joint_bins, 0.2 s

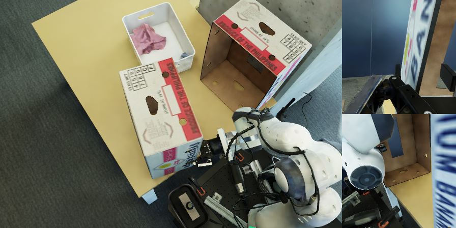R joints -22 7 3 -154 91 93 10, 423 135 260, 35 94 -3, 93 -34 14, 60. Camera 241 366 1509, 28 -22 -93, -61 -79 1

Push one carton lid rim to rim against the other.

115 119 115 128 102 120 131 255
